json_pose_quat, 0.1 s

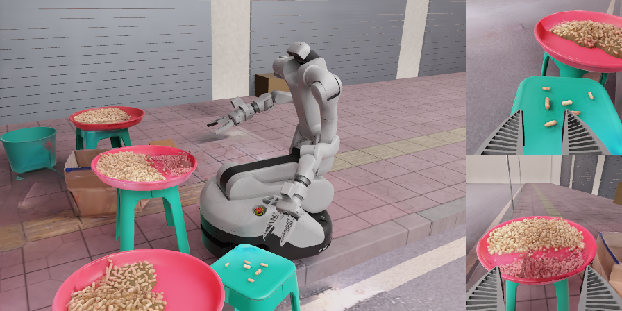R 359 -247 622, 93 3 -35, 4 -100 1, 119. L 372 562 422, 65 46 -61, 58 -82 0, 60. Camera 956 1752 1231, -32 -88 -34, -94 34 0
{"right": {"position": [0.359, -0.247, 0.622], "rotation": [0.008, -0.822, -0.018, -0.569], "gripper": 0.119}, "left": {"position": [0.372, 0.562, 0.422], "rotation": [0.132, -0.855, -0.274, -0.420], "gripper": 0.060}}

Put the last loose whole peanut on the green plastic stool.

{"left": {"position": [0.361, 0.552, 0.427], "rotation": [0.132, -0.857, -0.271, -0.418]}}
